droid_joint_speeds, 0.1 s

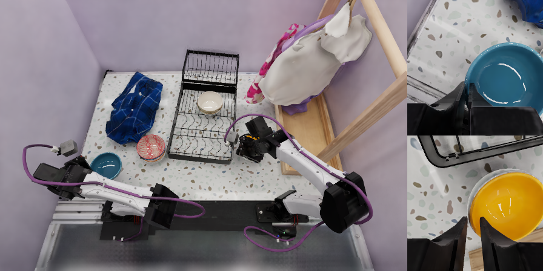R joints 29 69 46 -44 -7 -42, 213 -184 83, 26 30 -92, 94 -31 17, 20. L joints 76 37 42 -64 35 35, 113 419 149, 66 28 -70, 48 -87 10, 7. Camera -178 4 944, 49 0 -87, 0 -100 0

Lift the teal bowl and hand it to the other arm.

[0.02, -0.04, 0.14, -0.17, -0.01, 0.05, 0.65, -2.74, 0.01, 0.00, 0.53, -1.16, -1.41, 1.00]
